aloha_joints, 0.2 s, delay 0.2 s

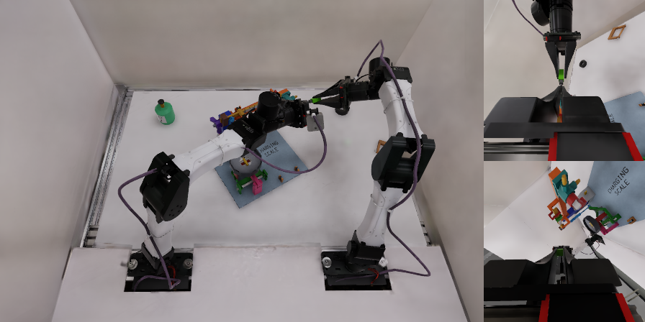R joints -7 120 120 -71 -64 52, 435 -191 285, 25 88 -41, -58 -20 -79, 12. L joints -47 111 94 9 13 55, 408 -148 293, 49 -86 -14, -58 -20 -79, 4. Camera -169 41 950, 50 1 -87, -1 -100 -1
[-0.822, 1.944, 1.646, 0.154, 0.232, 0.956, 0.04, -0.120, 2.088, 2.102, -1.232, -1.119, 0.900, 0.12]

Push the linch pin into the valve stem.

[-0.824, 1.944, 1.648, 0.154, 0.231, 0.956, 0.00, -0.122, 2.088, 2.108, -1.241, -1.118, 0.894, 0.00]
